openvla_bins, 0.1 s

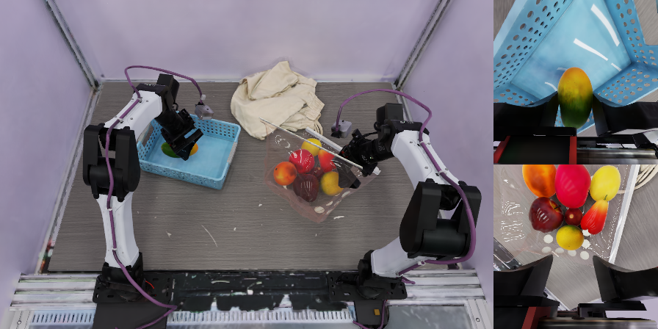R 290 23 960, -46 24 86, 60 -63 49, 88. L -203 -50 1055, 33 42 85, 53 66 -53, 66. Camera 943, 0 -52 -86

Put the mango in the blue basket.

128 129 129 128 128 126 254 128 129 129 128 128 128 116
